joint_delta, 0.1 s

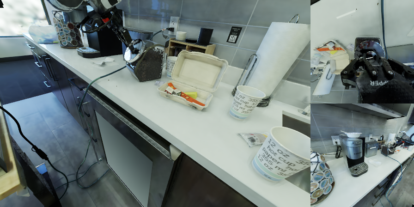R joints -9 3 -4 -134 -8 172 8, 628 -143 171, 54 -14 -83, 26 97 0, 41. Camera 213 -678 300, 64 52 -56, 67 -73 9

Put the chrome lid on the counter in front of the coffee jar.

R501413499444480464514460
